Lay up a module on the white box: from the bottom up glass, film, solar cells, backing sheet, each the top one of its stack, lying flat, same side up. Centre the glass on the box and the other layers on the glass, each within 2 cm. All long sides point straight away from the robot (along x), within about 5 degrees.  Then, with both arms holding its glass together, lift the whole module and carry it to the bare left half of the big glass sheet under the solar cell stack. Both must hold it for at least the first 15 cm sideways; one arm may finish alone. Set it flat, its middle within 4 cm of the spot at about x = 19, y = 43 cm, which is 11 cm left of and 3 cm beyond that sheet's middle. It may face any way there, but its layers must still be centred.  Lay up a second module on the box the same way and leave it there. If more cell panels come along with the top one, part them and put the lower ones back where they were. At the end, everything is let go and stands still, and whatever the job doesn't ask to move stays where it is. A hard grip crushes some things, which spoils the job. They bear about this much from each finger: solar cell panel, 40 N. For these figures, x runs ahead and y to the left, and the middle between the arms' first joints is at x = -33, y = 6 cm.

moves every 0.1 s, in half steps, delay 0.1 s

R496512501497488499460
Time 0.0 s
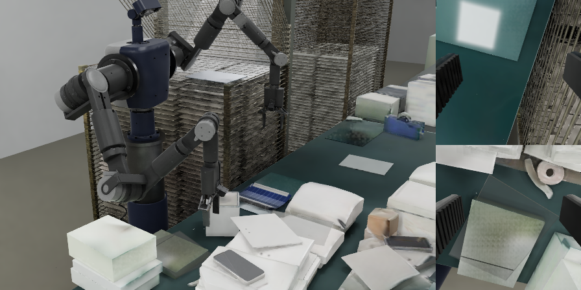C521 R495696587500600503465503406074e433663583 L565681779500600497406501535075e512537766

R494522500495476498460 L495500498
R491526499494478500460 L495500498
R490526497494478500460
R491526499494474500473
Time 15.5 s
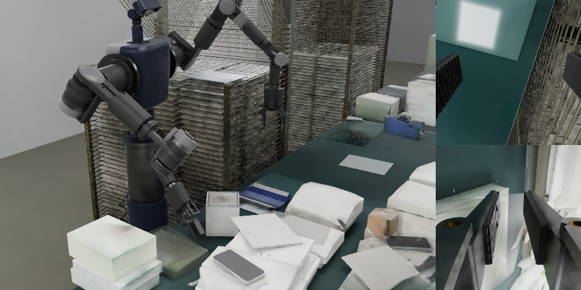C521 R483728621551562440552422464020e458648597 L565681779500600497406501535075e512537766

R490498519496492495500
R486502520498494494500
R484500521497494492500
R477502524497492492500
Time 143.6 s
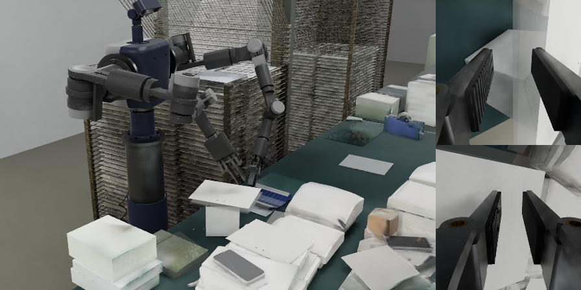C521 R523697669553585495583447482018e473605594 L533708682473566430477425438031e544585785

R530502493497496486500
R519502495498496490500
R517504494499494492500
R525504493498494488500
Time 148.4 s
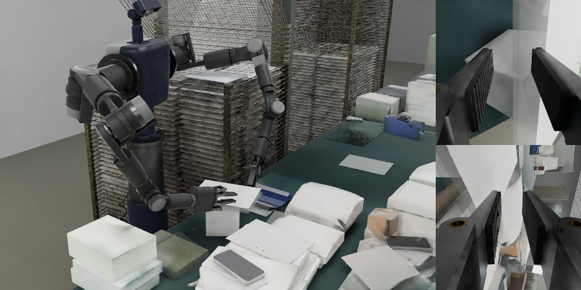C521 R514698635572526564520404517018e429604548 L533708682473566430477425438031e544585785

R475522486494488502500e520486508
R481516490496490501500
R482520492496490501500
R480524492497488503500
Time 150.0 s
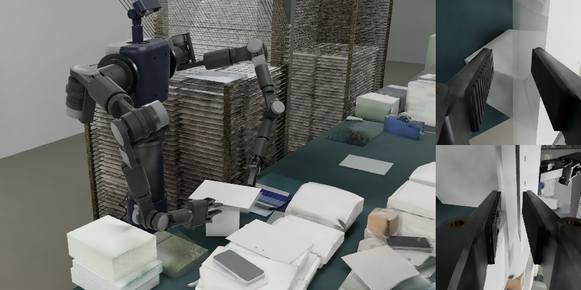C521 R501708634553528580515404524018e437605553 L533708682473566430477425438031e544585785

R495512493
R497510492497498503500
R497510492499496503500
R497510492
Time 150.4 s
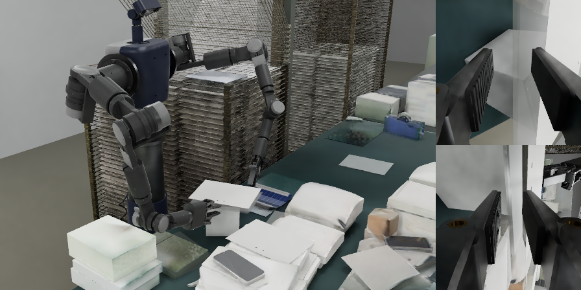C521 R500709634550529582515404525018e438606554 L533708682473566430477425438031e544585785

R497512492
R500508494496498501500
R500508494
R499508492
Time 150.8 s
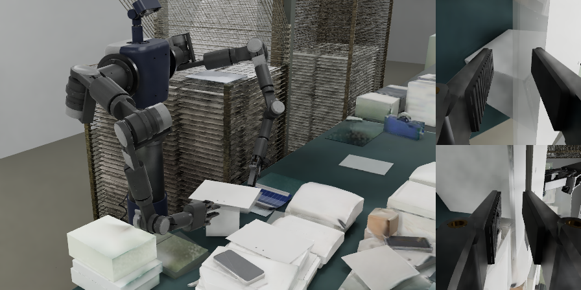C521 R499710634549529582514404525018e439607554 L533708682473566430477425438031e544585785

R499508492498498501500
R499510492
R499510492
R497508492497498503500
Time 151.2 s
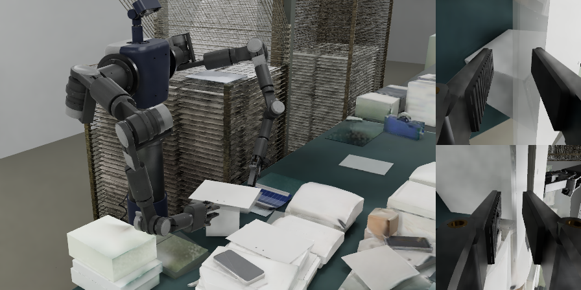C521 R499711634547529583513404525018e440607555 L533708682473566430477425438031e544585785

R498508494
R500508494
R501506491
R502506493
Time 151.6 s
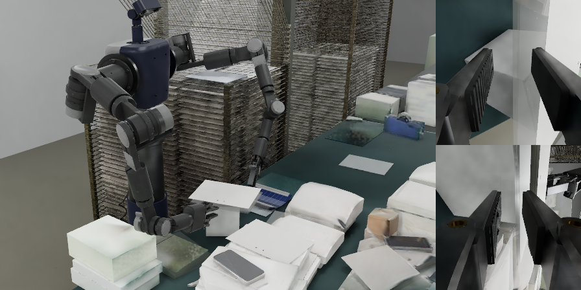C521 R498711635546529584514404526018e440608555 L533708682473566430477425438031e544585785

R504506492
R504504492
R502502495
R500502496
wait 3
R505500509 L498508494
R509502518 L495514487
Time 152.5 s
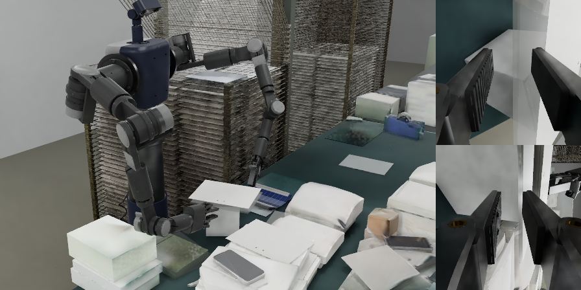C521 R498712634546530583515405527018e441607555 L533709682473566430477425438031e544585785

R508500516 L494512489
R507500514 L494510489
R507500514 L496510489
R506500515 L496510489
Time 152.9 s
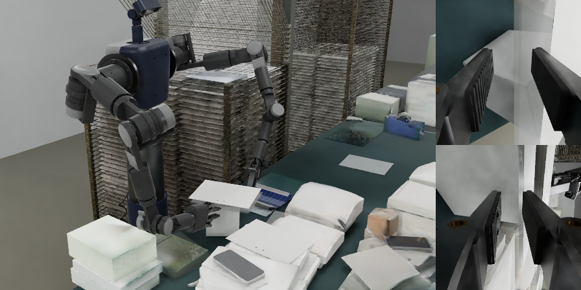C521 R500713636546531583515405527018e442608556 L532711679473566430477425438031e543587783

R506500515 L497510491
R507500512 L495510491
R507500512 L495508491
R503502509 L496506495
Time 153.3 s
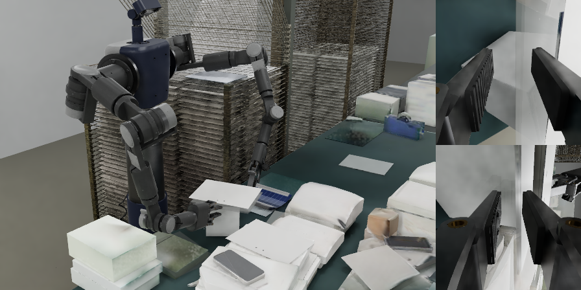C521 R501713639546531583515405527018e443608557 L532713677474566430477425438031e543589781

R503500508 L498504494
R503500508 L498504494
R503500509 L496506495
R503500508 L496506495
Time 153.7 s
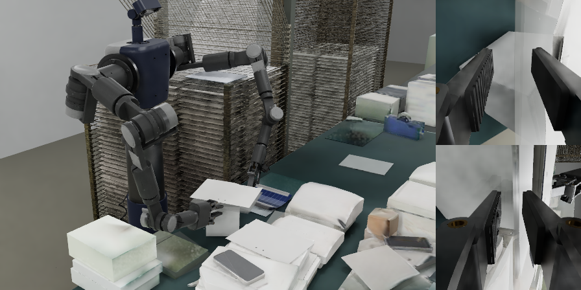C521 R502713641546531583515405527018e444608557 L531714676473566430477425438031e543590780

R502500506 L497504497
R501498504499498498495 L499500496500500500495
R501498502499498498495 L499496496500500500495
R501498502500500500495 L497496499500500500493
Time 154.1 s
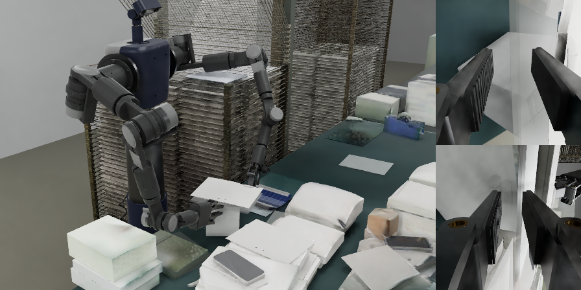C521 R502713641546531583514405528015e444608558 L531714675473566430477425438029e542591779

R501498502500500500494 L499496498
R501498502500500500495 L499496498
R501498502500500500495 L499496498
L497496499500500500495
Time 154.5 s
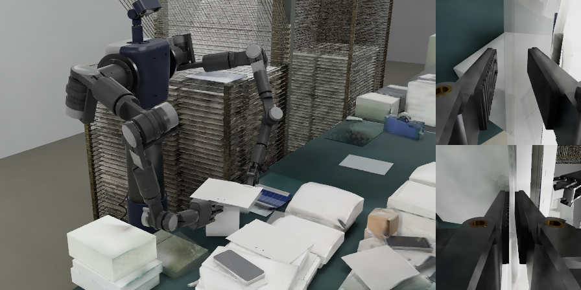C521 R502712642546531583514405527004e444608558 L531713674473566430477425438025e542590779

L497496497500500500495
L499496496500500500494
L499496498500500500495
L499496498500500500495
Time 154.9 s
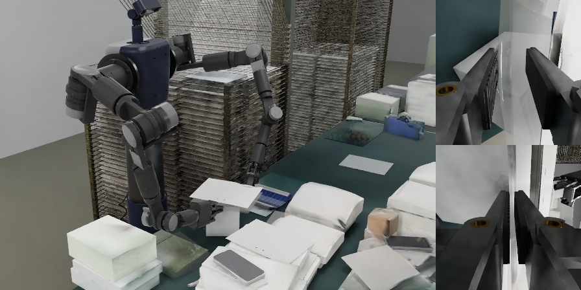C521 R502712642546531583514405527004e444608558 L531713675474566430477425438022e542590779

L499496498
L499496498500500500506
L499498498
L497498497500500500506
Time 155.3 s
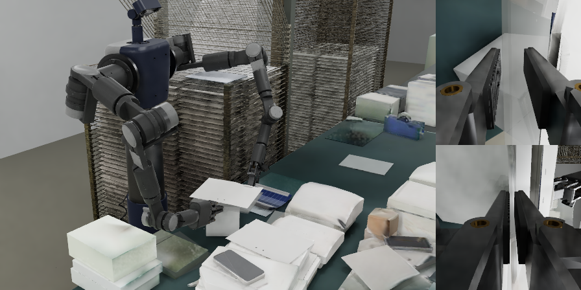C521 R502712642546531583514405527004e444608558 L531712674474567430477425438018e542589779

L497500499500500500506
hold
hold
hold
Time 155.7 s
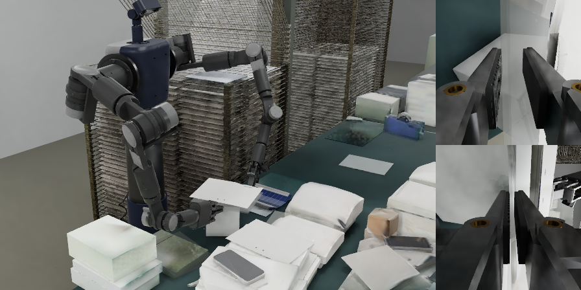C521 R502712642546531583514405527004e444608558 L531712674474567430477425438017e542588778

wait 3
R500492500 L499490498500500500490
R500484500 L497482499
R502472499 L497470499501500502485
R502462499 L500464500501500502486
R508458504 L508460504500500500486
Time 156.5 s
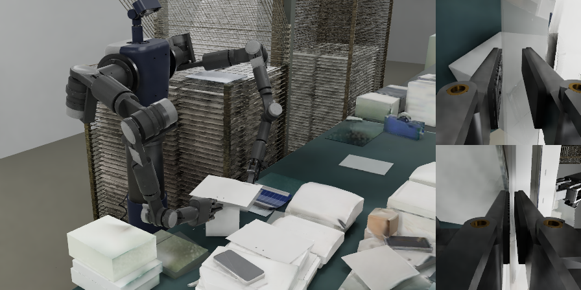C521 R502709642546532583515405528004e444605557 L531708674474567430477425437015e542585779

R514456508 L512458508
R520468514 L518470513
R521480518 L521482516
R520486518 L521488518
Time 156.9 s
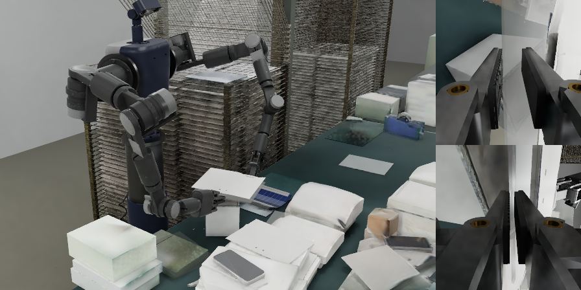C521 R504703644546532583514405528004e444599557 L534701676474567430477425437015e541579780

R521484518 L521488516
R516488513 L515490512
R516490515504500499500 L516492513
R521490518506500498500 L519492516
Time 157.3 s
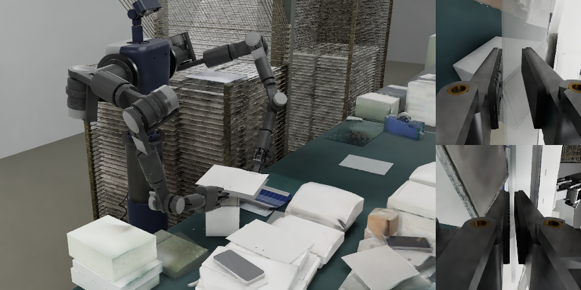C521 R508701647546531583514405528004e446598558 L537699679474566430478425437015e542577783

R522492520506500498500 L521492518
R521490522505500496500 L523492517
R521490522505500496500 L521492518
R514492514 L515496512
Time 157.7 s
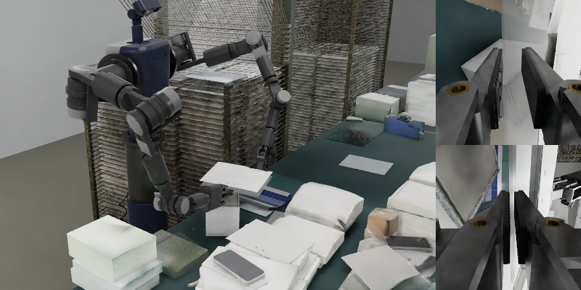C521 R512699650546527584512404524004e448601560 L541698683474567430478425437015e542576785

R514494514504500499500 L515496512
R520494518506500498500 L517494517
R520494525508500497500 L520494520
R520492525508500497500 L522494520
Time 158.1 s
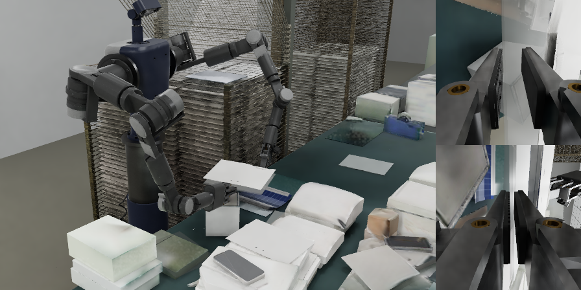C521 R515698653547525585511403522003e449602561 L544697685474567430478425437015e543575787

R519492523506500498500 L521494518
R512494515 L512496510
R512494515504502499500 L511498513499502498490e499494496
R517494522505502496500 L515496518e499494498
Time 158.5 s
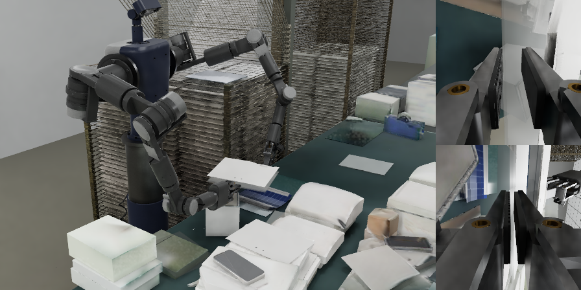C521 R519697656547521586509402519003e451605563 L548696689474567430477425437015e543575789

R516496526507502495500 L519498523
R516496526508502497500 L521496522500502500490
R516494526506500498500e515514518 L518496521
R516496526506500498500e516516520 L518498521
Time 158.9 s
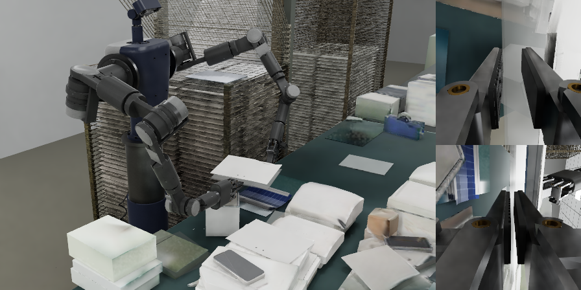C521 R522697662549516586507401514003e453610566 L552695693473567430476425438015e543574790

R512498527505502496500 L517500522500502500490
R512498526505502496500 L516500520
R511498524506502498500 L513500519e500500494
R510498522506502498500 L513500517500502500490e499500492
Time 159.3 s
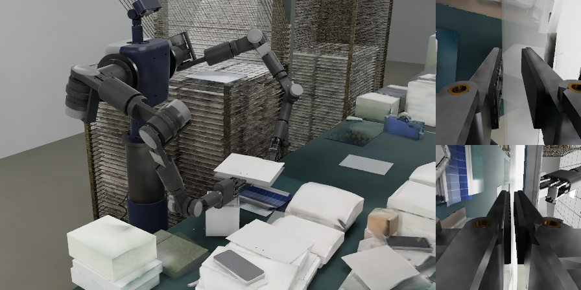C521 R525696666551512585506401510003e455614568 L555694698472566431475425438015e544574792

R510498520 L510502515
R507496514504500499500 L508500510
R505496513504502499500 L506500511
R505498513 L506500511501502502490
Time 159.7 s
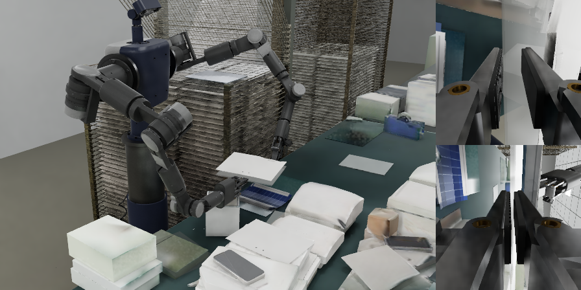C521 R527696669552509585505400508003e455617570 L557694700472567431475425438015e544574792

R506498515503500497500 L506500511
R507498512 L507502508
R504498511 L505502509
R506496511502502499500 L505502509
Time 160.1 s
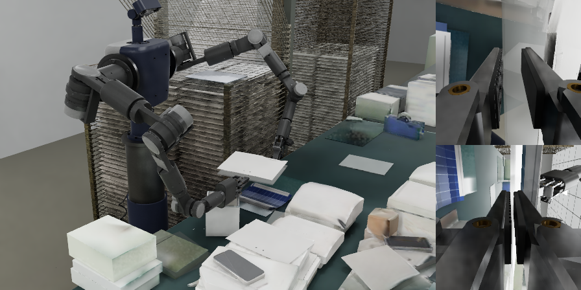C521 R528696671552507585504400506002e456619571 L559694702471567431474425439015e544575792

R505496509 L505500507500502500490e498500490
R503498508 L502500506e498498488
R503498508 L502502506
R503498508501500497500 L502500506
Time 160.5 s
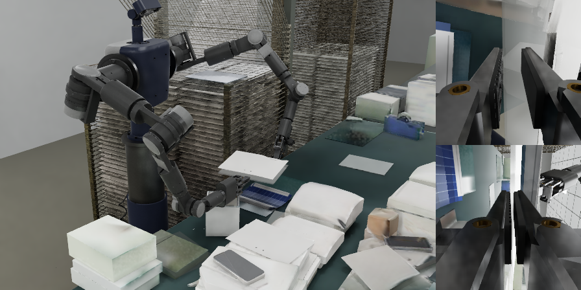C521 R529696673553507585504400506002e456620572 L560694704470566432474425439015e544575792

R505498507 L501500504
R503498508 L503500503
R503496508 L504500505
R504496505502502499500 L502500506
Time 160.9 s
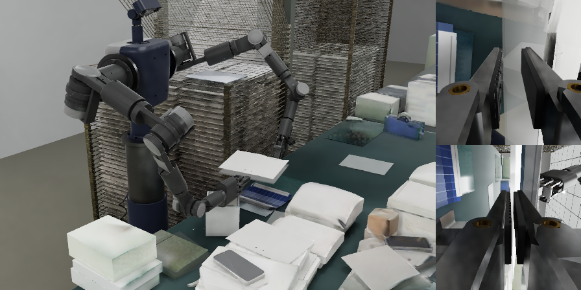C521 R529696674553506584503400505002e456621573 L560694704470567432474425439015e544575792

R504498505 L501502504
R502498506 L501502504
R502498506 L501502504500502500490
R502498506 L501500504
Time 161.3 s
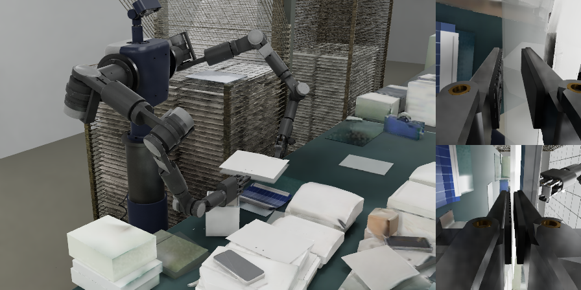C521 R530696675554505584503400505002e456621573 L561694705470567432474425439015e545575792

R502498506 L501500504
R504496505501500497500 L501502504
R504496505 L501500504
R501498504
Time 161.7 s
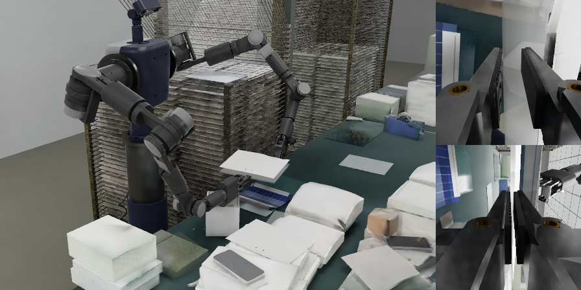C521 R530697676554505584502400504002e457622574 L561694706470567432473425439014e545576793

hold
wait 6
L501506504500500500514
L503510508
L503510508500500500514
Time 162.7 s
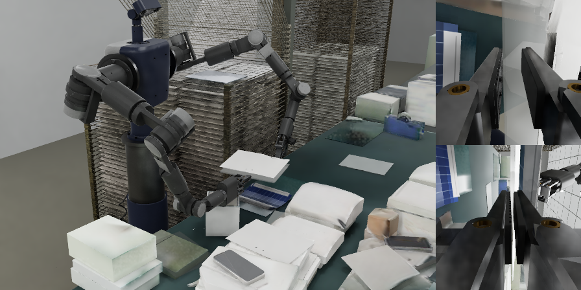C521 R530696676554504584502400504002e457622574 L561695706469567432473425439019e545576793

L503510508500500500506
L509496518500500500506
L512482527500500500506
L520480520
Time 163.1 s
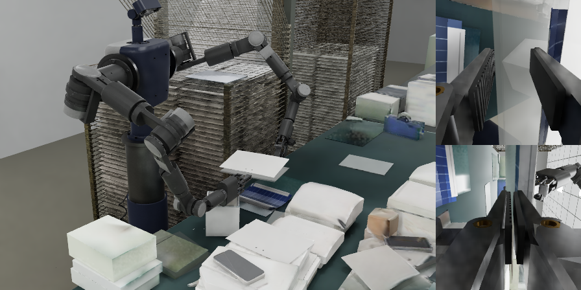C521 R531696676554504584501400504002e457622574 L561695709469566432473425439030e545577794

L524482508e497494492
L527486505500498500500e498498488
L527488505
L518494502
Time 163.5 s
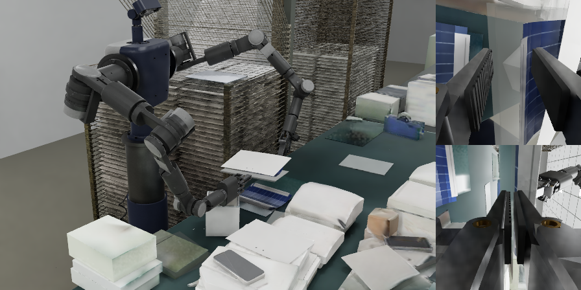C521 R531696676554504584501400504003e457622574 L567692711469566432474425439032e545576794

L518496498500496500500
L523496494
L528496494
L527498492498498501500
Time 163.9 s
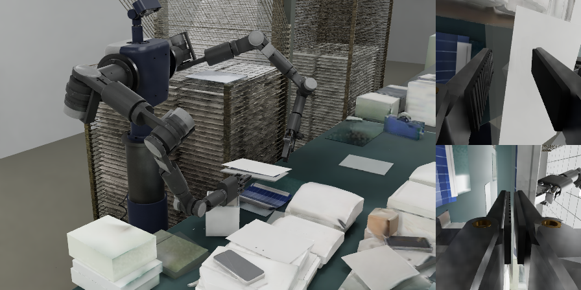C521 R531696676554504584501400504003e457622574 L571690711471566431475425439032e545577793

L527498492
L525498493500496500500
L519498495
L519498495
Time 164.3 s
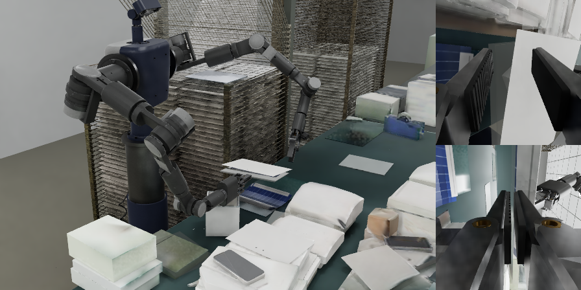C521 R531696676554504584501400504003e457622574 L577690710472566430476425439032e546580792

L526500495500496500500
L528500494
L528498496500496500500
L528500494
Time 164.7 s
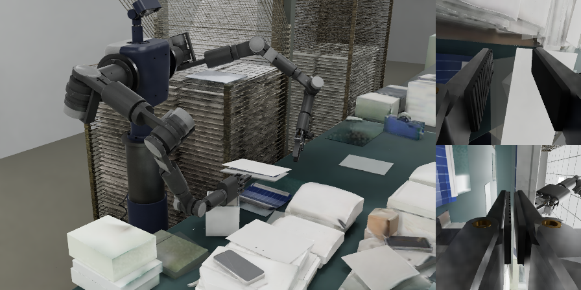C521 R531696676554504584501400504003e457622574 L582689709474566430478425438032e546583791

L526500495502496499500
L522502496
L518502498502498499500
L517506500504496499500
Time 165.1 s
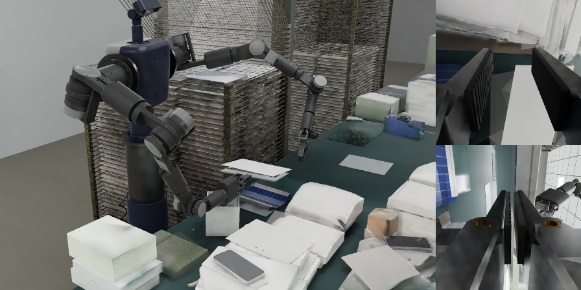C521 R531696676554504584501400504003e457622574 L587688707476566429479425437032e546587790

L518506502
L516504503502498499500
L513506501502496499500
L511504500
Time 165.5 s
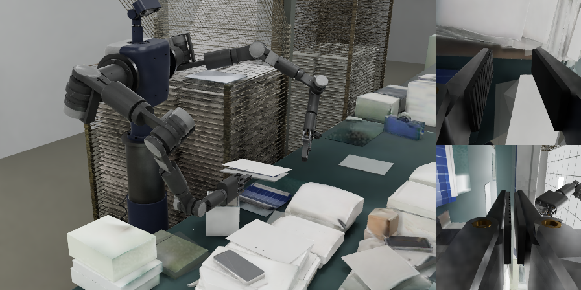C521 R531696676554504584501400504003e457622574 L590689707477568430480426436032e546588789

L511502500504498499500
L511504500
L509502501502498499500
L509502501
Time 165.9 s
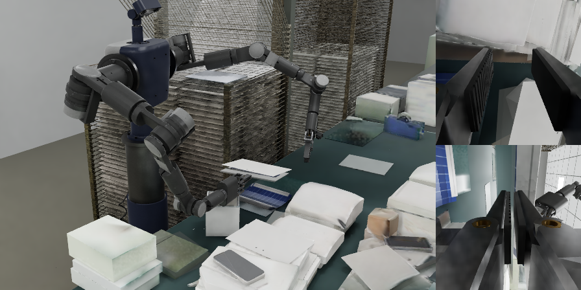C521 R531696676554504584501400504003e457622574 L593690707479569431480428434032e546589787

L507502502
L507502502502498499500
L504504500
L504502500
